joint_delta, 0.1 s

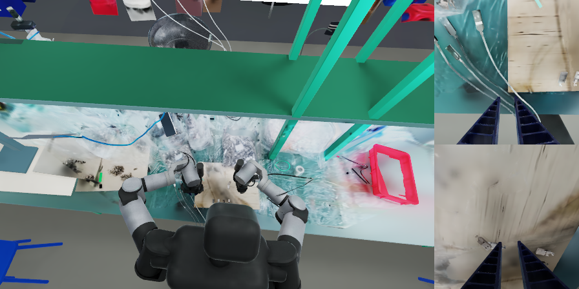R joints -57 -32 51 -83 -56 86 37, 384 -92 62, 3 1 -100, -96 -29 -3, 23. L joints -61 53 -66 -102 75 82 24, 310 163 90, -8 0 -100, 6 -100 0, 21. Camera 7 21 1367, 45 2 -89, 9 -100 2

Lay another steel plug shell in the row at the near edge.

R464539531557511487421499 L500500502499502498501501
